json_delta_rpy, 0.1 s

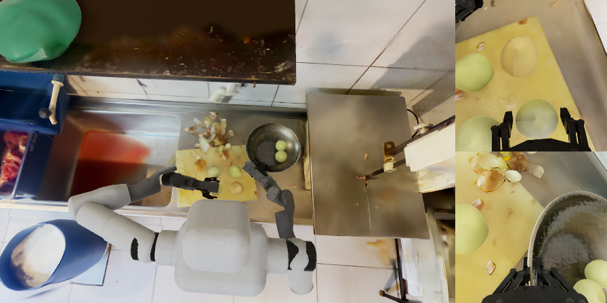R 373 -129 336, 69 31 -66, 68 -59 43, 6. L 249 50 314, 1 -67 -74, -99 10 -10, 69. Camera 44 -17 1550, 30 2 -95, 6 -100 0

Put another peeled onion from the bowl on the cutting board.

{"right": {"grip": 0.00}, "left": {"position": {"x": -0.4, "y": 0.2, "z": 0.1}, "grip": 0.99}}
